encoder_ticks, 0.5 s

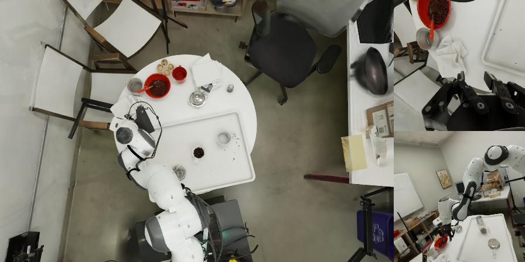R joints -18 37 30 -104 -36 153 -66, 714 134 226, 33 6 -94, -92 -18 -34, 48. Camera 419 -137 1506, 14 -4 -99, -23 -97 0
1843,2471,2392,865,1636,3790,1293,48

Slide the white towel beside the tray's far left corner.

done
